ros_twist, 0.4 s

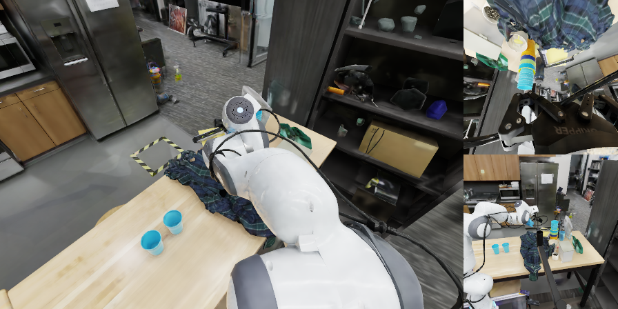R 530 -510 357, 43 -54 -72, 79 62 1, 88. Camera 142 37 904, 40 -56 -73, -80 -59 1

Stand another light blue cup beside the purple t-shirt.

twist: {linear: {x: -0.004, y: -0.119, z: -0.004}, angular: {x: 0.00, y: 0.00, z: 0.00}}
gripper: {position: 0.088}
